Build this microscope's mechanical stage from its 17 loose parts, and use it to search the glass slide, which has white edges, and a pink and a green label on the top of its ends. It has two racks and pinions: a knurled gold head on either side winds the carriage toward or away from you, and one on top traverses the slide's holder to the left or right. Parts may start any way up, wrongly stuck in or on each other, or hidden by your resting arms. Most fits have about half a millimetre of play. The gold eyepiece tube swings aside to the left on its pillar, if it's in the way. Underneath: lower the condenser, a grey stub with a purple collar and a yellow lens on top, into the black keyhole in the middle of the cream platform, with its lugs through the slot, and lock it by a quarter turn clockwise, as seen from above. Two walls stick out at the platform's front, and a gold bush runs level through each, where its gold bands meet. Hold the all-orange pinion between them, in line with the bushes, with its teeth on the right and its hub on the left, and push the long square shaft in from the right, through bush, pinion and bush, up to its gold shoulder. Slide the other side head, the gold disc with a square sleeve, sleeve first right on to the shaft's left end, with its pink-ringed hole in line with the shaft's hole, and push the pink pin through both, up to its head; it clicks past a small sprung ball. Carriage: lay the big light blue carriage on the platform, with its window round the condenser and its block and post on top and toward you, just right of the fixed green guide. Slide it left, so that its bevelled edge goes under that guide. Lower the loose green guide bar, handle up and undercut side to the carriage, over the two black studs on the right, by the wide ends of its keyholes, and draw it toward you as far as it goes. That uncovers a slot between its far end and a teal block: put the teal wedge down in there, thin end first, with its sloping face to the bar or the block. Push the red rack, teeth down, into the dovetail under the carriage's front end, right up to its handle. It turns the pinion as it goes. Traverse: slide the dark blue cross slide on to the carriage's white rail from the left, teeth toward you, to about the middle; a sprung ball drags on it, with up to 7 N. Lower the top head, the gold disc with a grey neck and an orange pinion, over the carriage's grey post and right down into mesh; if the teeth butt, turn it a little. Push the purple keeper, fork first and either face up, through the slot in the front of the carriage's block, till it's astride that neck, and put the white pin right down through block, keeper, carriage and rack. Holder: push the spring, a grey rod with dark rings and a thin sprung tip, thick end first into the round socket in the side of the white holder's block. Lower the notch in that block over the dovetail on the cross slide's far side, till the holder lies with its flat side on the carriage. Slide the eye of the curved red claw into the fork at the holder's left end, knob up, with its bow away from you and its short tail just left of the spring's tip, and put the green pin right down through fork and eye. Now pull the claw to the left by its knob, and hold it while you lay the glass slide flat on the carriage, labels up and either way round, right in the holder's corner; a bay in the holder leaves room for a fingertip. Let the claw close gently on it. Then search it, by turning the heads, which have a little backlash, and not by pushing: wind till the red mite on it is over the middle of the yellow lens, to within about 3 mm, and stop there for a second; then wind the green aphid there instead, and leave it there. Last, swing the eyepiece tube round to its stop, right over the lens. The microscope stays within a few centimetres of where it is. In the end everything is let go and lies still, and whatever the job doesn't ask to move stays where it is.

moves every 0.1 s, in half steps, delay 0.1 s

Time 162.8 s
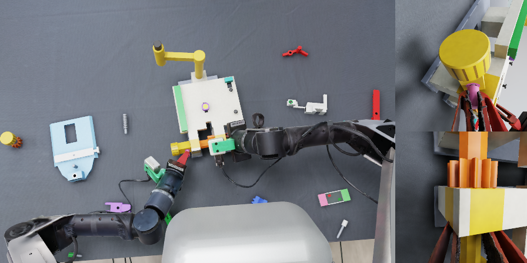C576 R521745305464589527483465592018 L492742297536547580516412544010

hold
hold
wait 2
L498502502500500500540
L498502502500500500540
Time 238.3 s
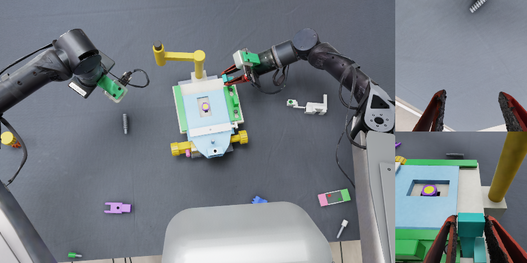C576 R519728345414547482480502598022 L436707334487598517440506420051

R502496500
R502496502
R502496502
R502496502
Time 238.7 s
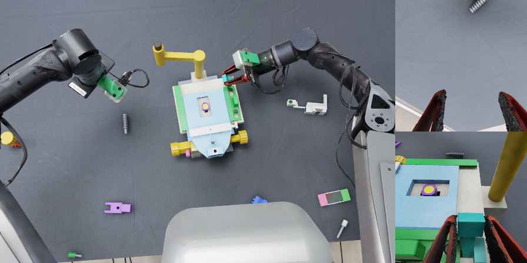C576 R519728345414548482480502598022 L436707334487598517440506420051

R502496502
R502496502
R502496500
R502496502
R502496502
R502496500
R502496500
R502496502
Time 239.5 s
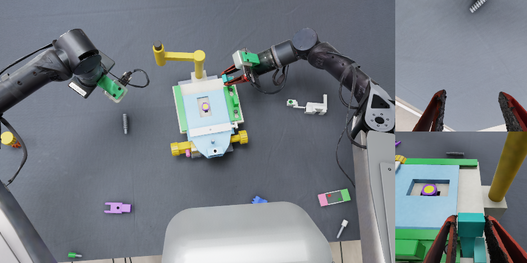C576 R519728345414548482480502598022 L436707334487598517440506420051

hold
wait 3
R498498500500500502508
R496498498
R492500497
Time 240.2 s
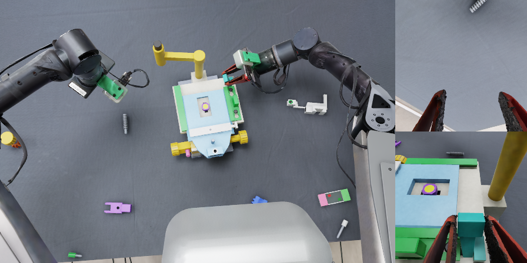C576 R519728345414548482480502598022 L436707334487598517440506420051

R492500497
R490502497
R490504495
R490506495
R490508495
R490508495
R490508495
R490508495
R490508495
R492508495
R496508498
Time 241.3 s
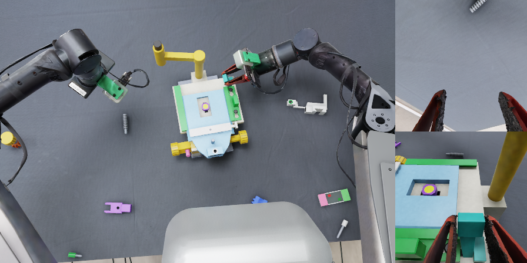C576 R519728345414548482480502598022 L436707334487598517440506420051

R496506498
R498506498
hold
hold
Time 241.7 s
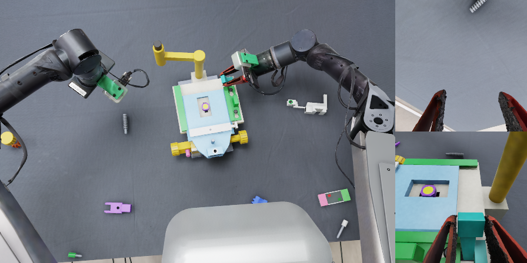C576 R518729345414548482480501598023 L436707334487598517440506420051

hold
R504500500
R508498501
R510498501
R512496501
R514498503
R516498503
